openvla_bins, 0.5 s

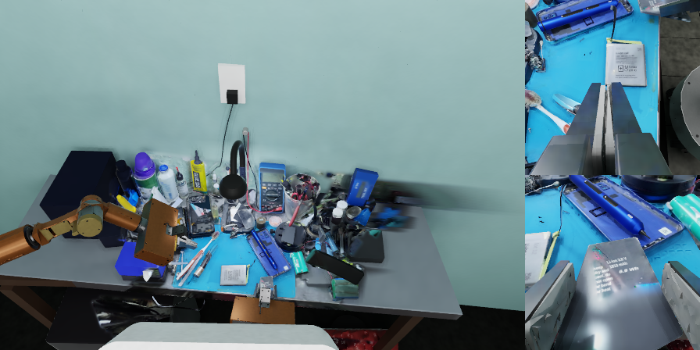R 10 323 942, 8 -33 94, 99 9 -5, 42. L -195 194 924, 69 44 57, 8 73 -67, 0. Camera 960, 2 -68 -73

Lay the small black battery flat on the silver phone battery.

81 120 135 128 119 119 92 128 128 128 128 128 128 0
